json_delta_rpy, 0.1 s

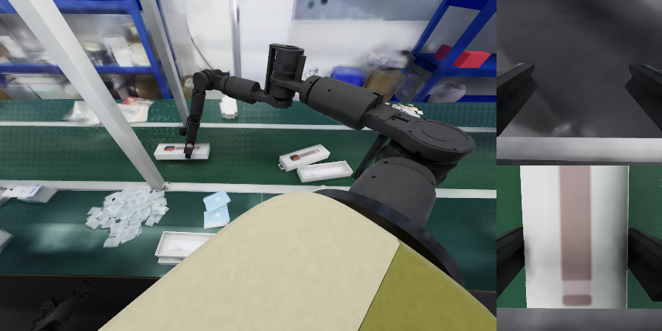R 717 -228 57, 24 26 -94, 74 -67 0, 74. L 588 402 -173, 72 -1 -69, 2 -100 3, 78. Base. Head -42 49. Camera 101 -42 609, 49 -45 -75, -67 -74 0

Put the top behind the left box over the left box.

{"right": {"position": {"x": -3.7, "y": 0.3, "z": 2.7}, "grip": 0.91}}
